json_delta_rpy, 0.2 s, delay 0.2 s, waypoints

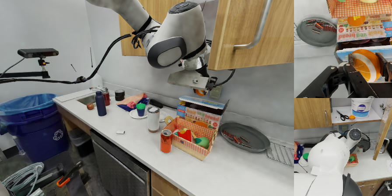R 686 -158 356, 62 0 -79, -1 100 0, 40. Camera 166 -342 531, 65 66 -38, 71 -71 -2

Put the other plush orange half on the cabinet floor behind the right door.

{"arm": {"position": {"x": 21.2, "y": -63.7, "z": 130.0}, "rotation": {"roll": -0.4, "pitch": -7.4, "yaw": -18.3}, "grip": 0.02}}
